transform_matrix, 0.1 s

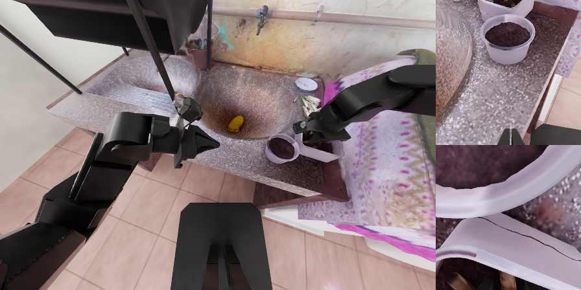R 442 -294 38, 1 0 -100, 99 11 1, 20. L 367 32 139, 16 -87 -47, -99 -17 -1, 1. Base. Camera 217 26 398, 50 0 -87, 0 -100 0
right matrix: -0.114 0.993 0.011 0.442 0.993 0.114 -0.004 -0.294 -0.006 0.010 -1.000 0.038; gripper: 0.020
left matrix: 0.067 -0.986 0.156 0.367 -0.462 -0.169 -0.871 0.032 0.884 -0.014 -0.466 0.139; gripper: 0.001
base: 0.000 0.000 0.000

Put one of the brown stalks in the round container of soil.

right matrix: -0.114 0.993 0.012 0.442 0.993 0.114 -0.004 -0.294 -0.005 0.011 -1.000 0.039
left matrix: 0.067 -0.986 0.156 0.367 -0.462 -0.169 -0.871 0.032 0.884 -0.014 -0.467 0.139
